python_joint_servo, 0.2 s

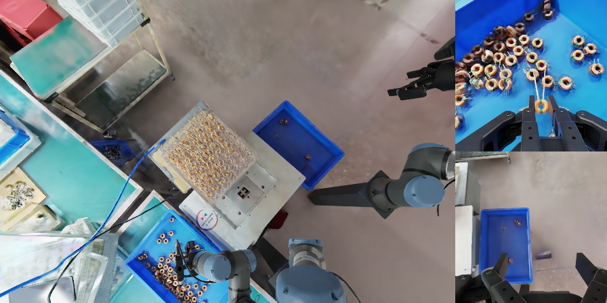R joints -71 -55 -112 -77 81 15, 376 -348 438, 45 -1 -89, 1 -100 2, 88. L joints -39 -110 -145 15 95 -9, 382 578 39, 26 43 -86, 86 -51 0, 20. Camera 449 301 1020, 17 -16 -97, -64 -77 1
right.servo_j([-1.246, -0.957, -1.960, -1.351, 1.414, 0.259])
right.gripper.move(0.088)
left.servo_j([-0.687, -1.919, -2.528, 0.254, 1.652, -0.150])
left.gripper.move(0.020)

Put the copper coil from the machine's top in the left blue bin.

left.servo_j([-0.687, -1.951, -2.529, 0.287, 1.654, -0.151])
left.gripper.move(0.000)
